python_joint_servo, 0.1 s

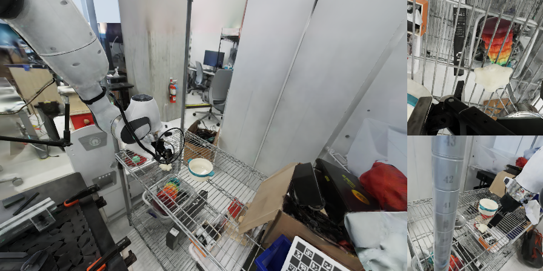R joints 5 36 6 -120 -6 170 -6, 623 130 86, 22 8 -97, -35 94 -1, 88. Camera 318 -395 587, 65 58 -49, 71 -69 12
arm.servo_j([0.080, 0.625, 0.104, -2.093, -0.104, 2.967, -0.099])
arm.gripper.move(0.088)

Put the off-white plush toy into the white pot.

arm.servo_j([0.062, 0.655, 0.119, -2.065, -0.101, 2.984, -0.115])
